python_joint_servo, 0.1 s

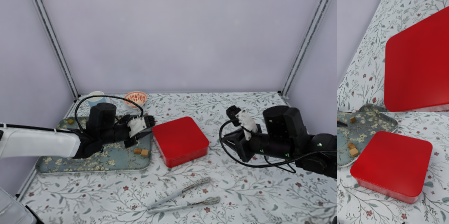R joints 44 64 41 -7 -1 0, 253 -140 197, 60 62 -51, 72 -70 -1, 9. L joints -33 90 42 23 15 45, 343 118 151, 59 -70 -40, -76 -31 -58, 33. Camera -160 14 667, 75 4 -66, 3 -100 -3
right.servo_j([0.771, 1.124, 0.715, -0.131, -0.026, 0.000])
right.gripper.move(0.009)
left.servo_j([-0.581, 1.566, 0.735, 0.394, 0.263, 0.789])
left.gripper.move(0.033)

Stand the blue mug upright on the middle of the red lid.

right.gripper.move(0.008)
left.servo_j([-0.618, 1.499, 0.827, 0.172, 0.104, 0.330])
left.gripper.move(0.040)
